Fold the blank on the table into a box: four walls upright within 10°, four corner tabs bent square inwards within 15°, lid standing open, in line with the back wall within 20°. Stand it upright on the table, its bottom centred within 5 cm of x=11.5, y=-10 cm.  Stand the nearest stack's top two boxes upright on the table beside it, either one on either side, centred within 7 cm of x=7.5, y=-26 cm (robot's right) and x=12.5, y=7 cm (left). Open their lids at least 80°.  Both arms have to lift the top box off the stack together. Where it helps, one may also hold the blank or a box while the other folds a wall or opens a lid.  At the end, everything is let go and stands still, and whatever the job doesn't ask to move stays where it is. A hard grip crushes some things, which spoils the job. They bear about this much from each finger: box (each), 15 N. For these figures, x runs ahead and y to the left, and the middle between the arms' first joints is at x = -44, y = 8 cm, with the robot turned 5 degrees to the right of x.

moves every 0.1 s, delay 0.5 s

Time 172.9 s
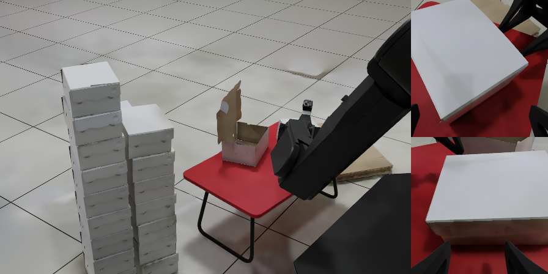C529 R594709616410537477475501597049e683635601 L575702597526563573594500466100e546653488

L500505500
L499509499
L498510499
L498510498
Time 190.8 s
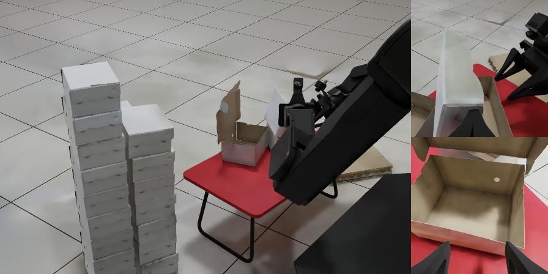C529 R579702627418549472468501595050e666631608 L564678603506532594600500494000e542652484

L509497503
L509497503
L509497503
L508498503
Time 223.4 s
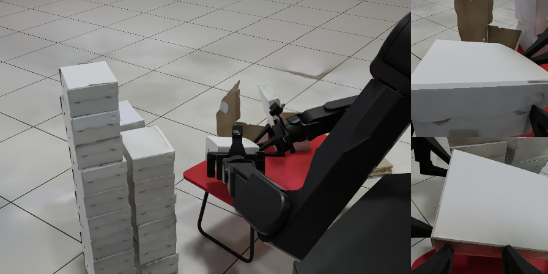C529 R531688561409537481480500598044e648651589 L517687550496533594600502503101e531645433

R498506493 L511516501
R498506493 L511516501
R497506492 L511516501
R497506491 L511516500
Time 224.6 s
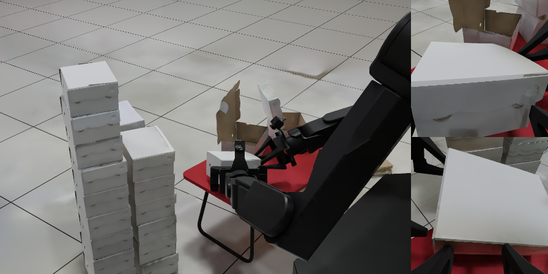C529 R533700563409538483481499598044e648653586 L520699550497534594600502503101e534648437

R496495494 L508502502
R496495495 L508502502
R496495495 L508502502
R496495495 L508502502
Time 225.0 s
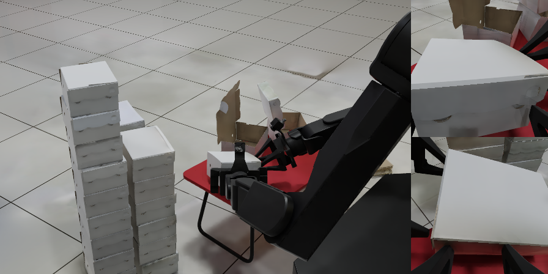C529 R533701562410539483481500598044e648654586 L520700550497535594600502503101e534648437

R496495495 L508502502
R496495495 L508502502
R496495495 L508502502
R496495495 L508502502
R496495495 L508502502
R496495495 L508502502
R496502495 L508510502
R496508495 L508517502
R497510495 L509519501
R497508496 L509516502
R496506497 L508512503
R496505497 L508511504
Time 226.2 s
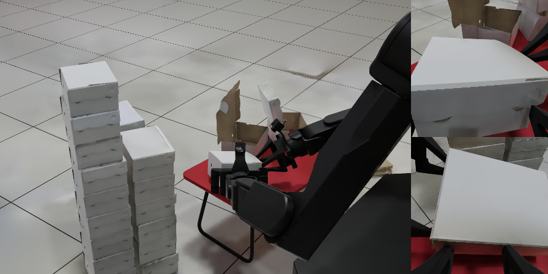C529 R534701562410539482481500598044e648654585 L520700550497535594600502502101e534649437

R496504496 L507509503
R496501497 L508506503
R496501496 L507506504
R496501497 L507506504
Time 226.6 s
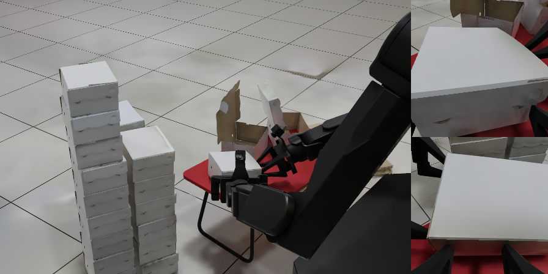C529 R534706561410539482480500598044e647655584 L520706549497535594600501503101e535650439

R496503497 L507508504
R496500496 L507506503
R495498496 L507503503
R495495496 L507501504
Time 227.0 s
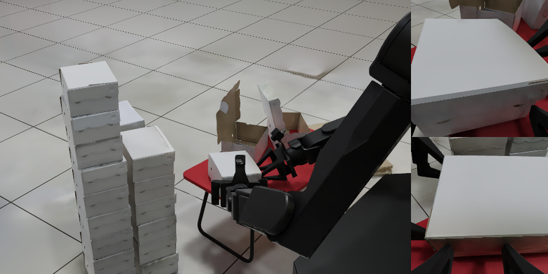C529 R534708561410539482481500598044e646655584 L520709549497536593600501503101e535650441

R495495496 L507500504
R495495496 L507500504
R495495496 L507500503
R495495496 L507500504
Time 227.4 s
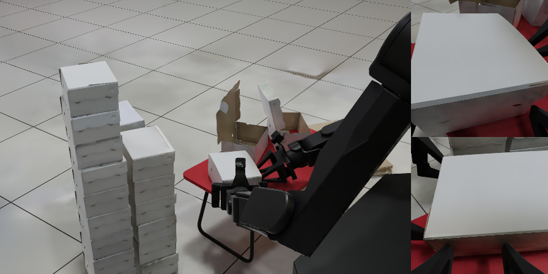C529 R534710562410539482481500598044e645655583 L520711549497536593600501503101e536651442

R495495496 L507500504
R495495496 L507500504
R495495496 L507500504
R495495496 L507500504
R495495496 L507500504
R495495496 L506500504
R495495496 L506500504
R493494500 L504500507
R491494503 L502500511
R496493505 L496499507
R502492506 L491499501
R509492506 L487500495
R515492507 L482500493
R518490514500496501506 L486500479
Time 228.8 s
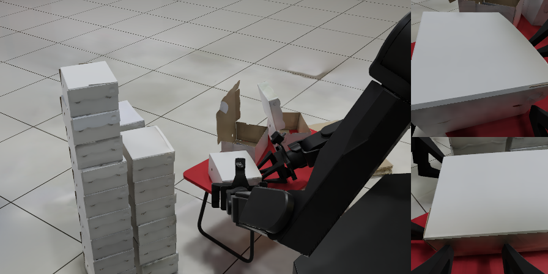C529 R534711561410539482481500598044e645655583 L520712549498536593600501502101e536651442

R521491521500493500506 L488498467499497502500
R516495525501497500500 L487488461496499503500
R507496522 L488484458491502503500
R502497510 L484468474490506505500
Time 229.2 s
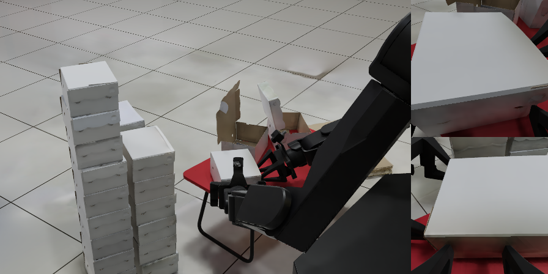C529 R534709562409538481479500598044e646655584 L520711551501534594600499499101e535650444

R503499508 L483460486489508505500
R503499508 L481461506492509506500
R502499506 L478468516494508507500
R502499506 L480481515495505505500
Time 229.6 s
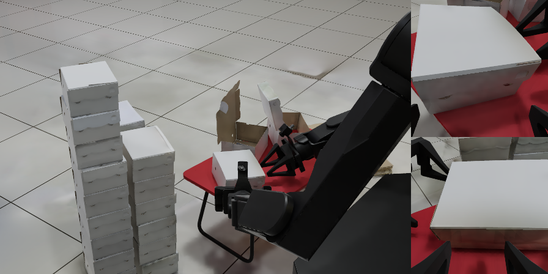C529 R540707565411537474472500596049e650652589 L524711543506539592600497495100e534648438

R501499505 L484489512496503503500
R500499503 L487494512496502502500
L484495510497501502500
L481495508498499503500
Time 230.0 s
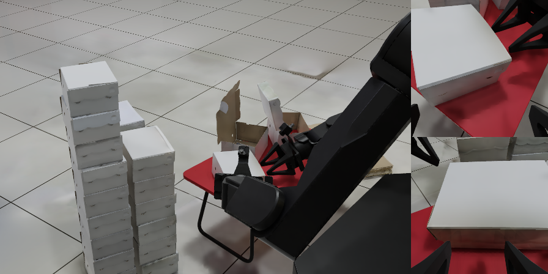C529 R540707566411537475473501596049e650652589 L525701540518553583598498481100e528641433

L480496505498498503500
L482497505498499502500
L482496506498499502500
L481495507497499502500
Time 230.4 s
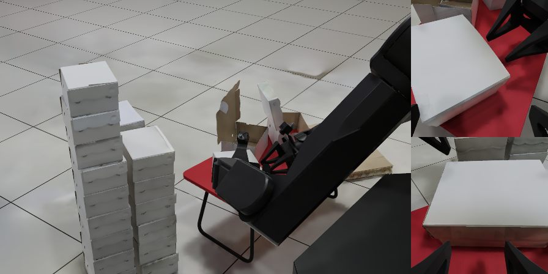C529 R540707567411537475473500596049e650651589 L525698545524558578596499472100e524639439

L482496504498498502500
L482498502500497502500e499499501
L482499498500496502500
L482498498500495501500
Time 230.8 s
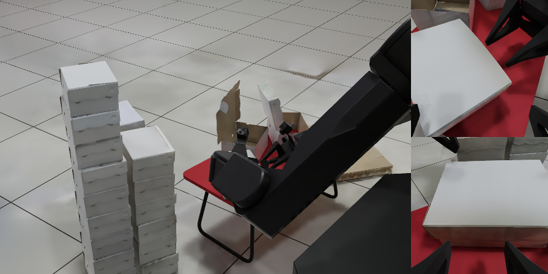C529 R540707567411537475473500596049e650651590 L525697548527560575594499467100e522638443

L482497498500495501500
L482498498500495501500
L485499497500496501500
L489499497
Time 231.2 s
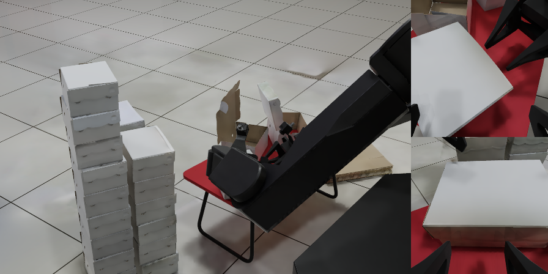C529 R540707567411537475473500596049e650651590 L525696550529562573593499464100e521637446

L493499498
L494500497
L495501497
L496501497
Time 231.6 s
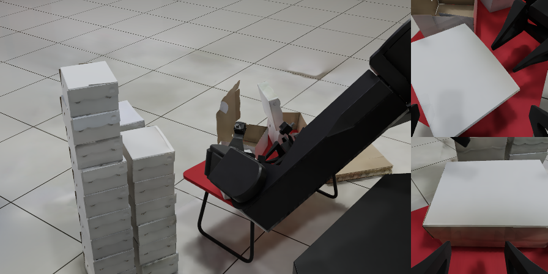C529 R540707567411537475473500596049e650651590 L523695551527561574594500466100e521637446

L497500498
hold
hold
hold
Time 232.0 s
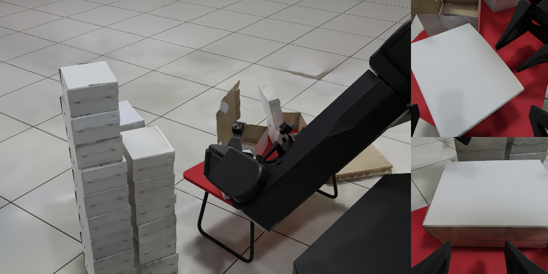C529 R540707567411537475473500596049e650651590 L522695551526561574594500467100e521637446

hold
R500504499 L504506500500501500500
R499507498500502500500 L507512499
R498510497 L509516499499502500500
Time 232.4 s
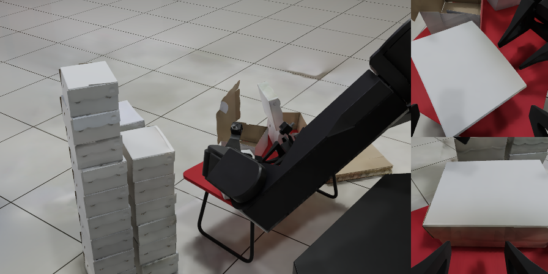C529 R540707567411537475473500596049e650651590 L521695550525562574595500468100e521637445

R499513495 L512516500
R498513494499501498500 L513515501499503499500
R498511491 L516513502499503498500
R498507491 L516513504499502498500
R499506492 L515512505
R499506493 L515513504500503499500
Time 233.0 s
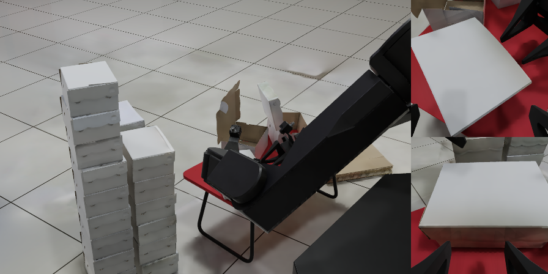C529 R540707568410536476475500597049e650651589 L519697549524562575595502469100e521637445

R499506493 L514511504
R499506493 L513509504
R499505493 L513506505
R501504495 L514505505
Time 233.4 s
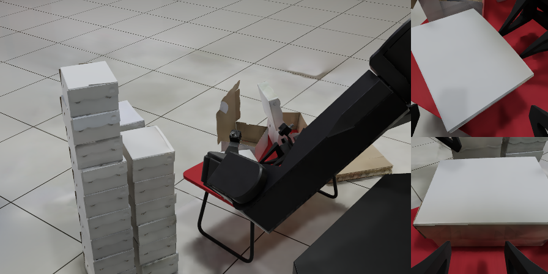C529 R539708568410536477476500597049e649652589 L520700549524562575595501468100e522638446

R502504497 L514504505
R502503498 L514504505
R501502499 L511503504
L506503501
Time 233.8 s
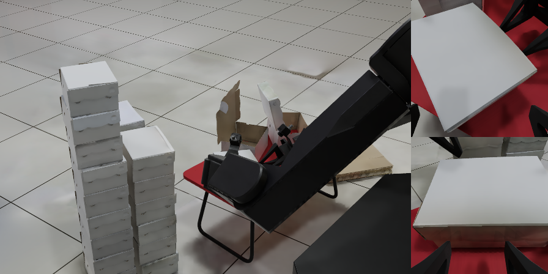C529 R539708568410536477476500597049e649652588 L519702548524562575595502468100e522638446

L502502500
L502501500
hold
hold
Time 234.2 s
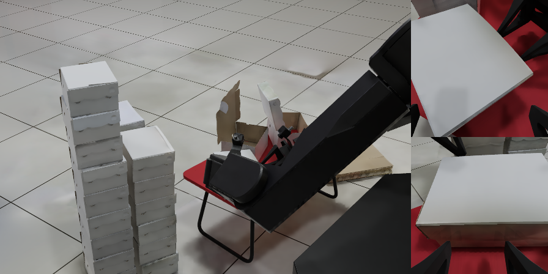C529 R539709567410537477476501597049e649652588 L522703550526562574594501466100e522639447

L502492501
L503485502500499500500
L508487505
L509492505502499500500
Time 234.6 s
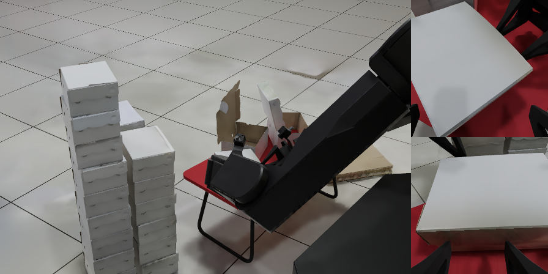C529 R539710567410537477475501597049e649653588 L523703550526562574594501466100e523639448

L505497502
L504500501
L503503501
L503505501
L503504501
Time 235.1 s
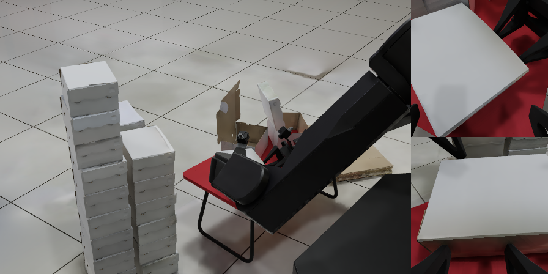C529 R539710567410537477475501597049e649653588 L525702551526563573594500467100e523640447

L503506501
L503508500
L504510500
L504508500
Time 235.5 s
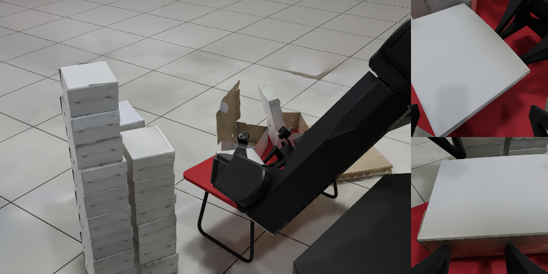C529 R539710567410537477475501597049e649653588 L525702551525562574595501468100e524640447

L505506499
L506504499
L506503499
L506503499
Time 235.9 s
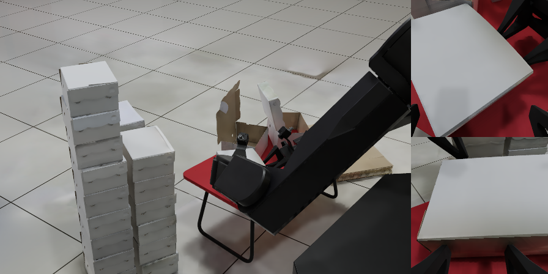C529 R539710567410537477475501597049e649653588 L524703551524561575595501468100e524640447

L506503499
L506503499
L505503499
L505502500
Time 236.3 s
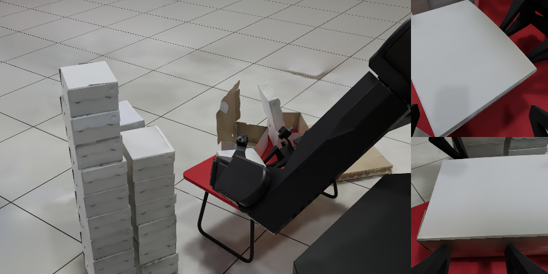C529 R539710567410537477475501597049e649653588 L524704551524562575595501469100e524641448

L505502500
L505502500
L505502500
L504502500
L504502500
L504502500
L504502500
L504502500
L504502500
L504502500
R495499500 L500502499
R491499499 L496502499
R488500499 L491502499
R485500498 L488499500
R482498499 L485496502
R482497499 L485495503
R487496500 L483495502
R491496501 L482494501
R494496502 L483487501
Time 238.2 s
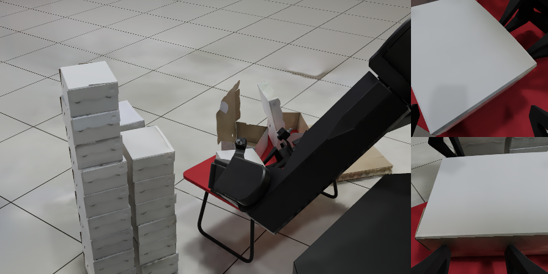C529 R538711566410537477475502597049e647653587 L523706550525562574595499468100e524641448

R494496502 L482480502
R500496503 L484472503502498502500
R505496505 L485466503503498503500
R505496505 L486468504505499503500
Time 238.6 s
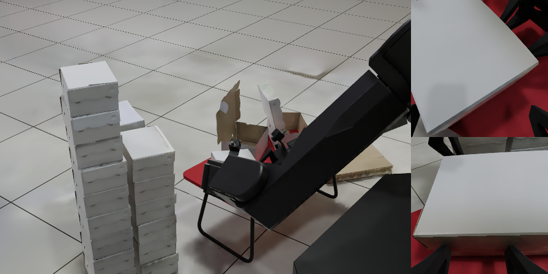C529 R535711565410538477476502597049e644653586 L520707549526562574595499467100e523639450

R504496503 L490471505505499502500
R503497503 L490474503503498502500
R502496502 L491474503503498502500
R502497501 L493481502503498502500
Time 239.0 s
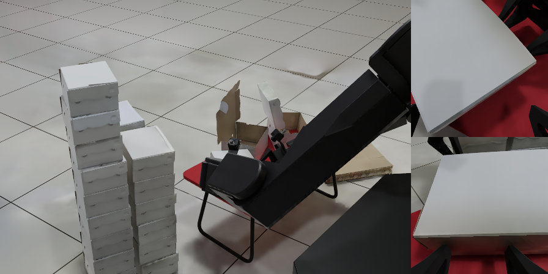C529 R535711565410538477475502597049e644653586 L520706548527565571594497467100e522638450

R502497501 L493486502503498502500
R501497501 L494489501503499502500
R501497500 L494490501502499502500
R500498500 L496492501
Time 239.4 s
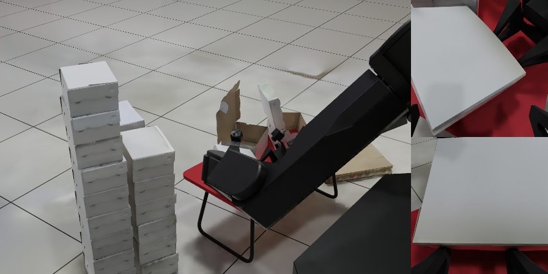C529 R535711566410538477476501597049e644653586 L522700550527564572594498466100e521638448

R499498499 L496491501
R499498500 L495490502
L494490502
L494490502
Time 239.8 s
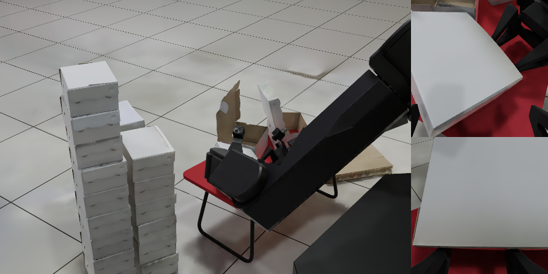C529 R536711566410538477476501597049e644653587 L523699551527563573594498467100e522638447

L493490502
L494490502
L493491501
L493493500
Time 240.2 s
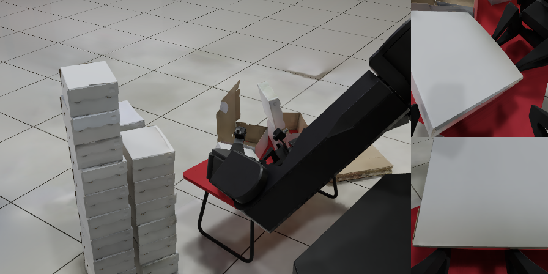C529 R536711566411538477475501597049e645653587 L524699551526563573595499467100e522638447

L493496499
L494497499
L494498499
L495498499
L496499500
L496499500
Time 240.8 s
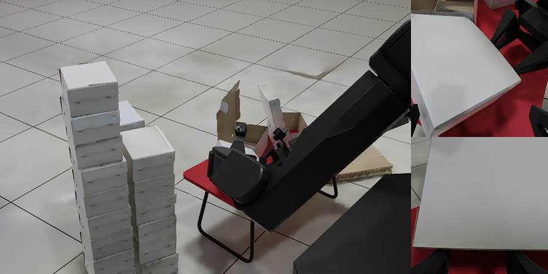C529 R536711567410538477476501597049e645653587 L524697552526562574594499467100e522638447

L497500499
L498501499
L498501499
L498500499
L498501499
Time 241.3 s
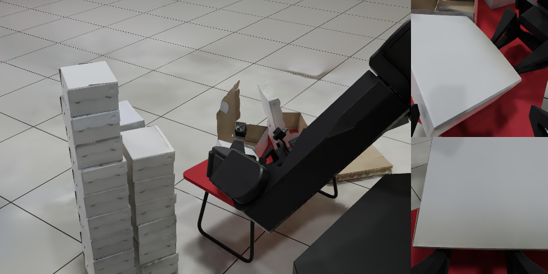C529 R536711566410538477476501597049e645653587 L524697551526562574594500467100e522638446

hold
hold
hold
L495505499
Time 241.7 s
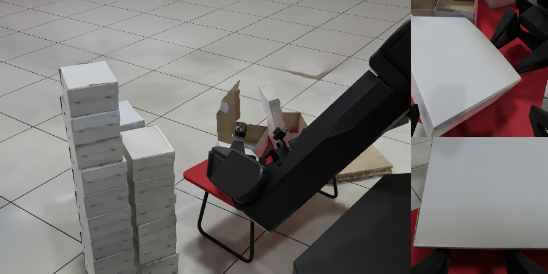C529 R536710566410538477476501597049e645653587 L524697551526562574594500467100e522638446

L492508498
L489515496
L487514498
L488514500
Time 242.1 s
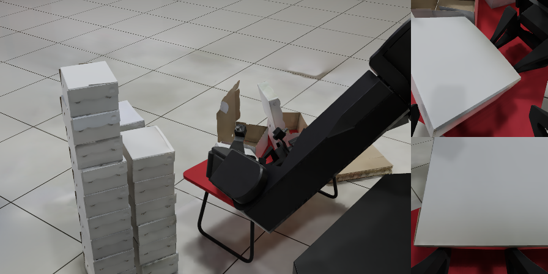C529 R536710566410538477476501597049e645653587 L523697551526562574594500467100e522638446

L491514500
L492512501
L494509503
L495506505
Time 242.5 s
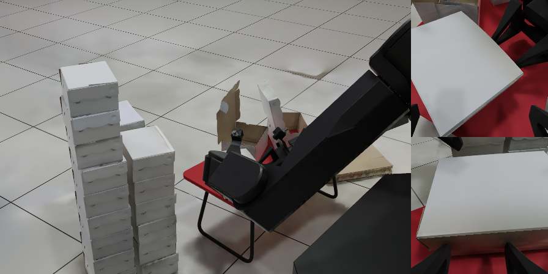C529 R536710566410538477476501597049e645653587 L520700549526561575594500467100e522638446

L497503505
L499503505
L499502505
L498502505
